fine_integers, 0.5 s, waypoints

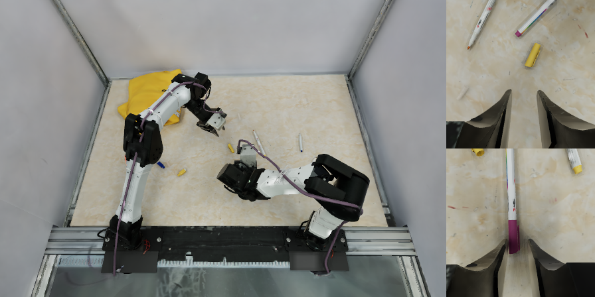R 225 -84 22, 74 -2 -67, 0 -100 3, 24. L 386 10 87, -33 -64 -70, -75 62 -22, 28. Camera -186 -51 941, 50 5 -86, 1 -100 -5
22478,-8428,2234,28431,133,12634,2405,38569,1026,8699,9434,-22591,6699,2801

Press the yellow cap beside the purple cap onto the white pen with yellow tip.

26442,-9196,7588,28943,1048,12607,2406,38579,1047,8683,9443,-22613,6681,2868
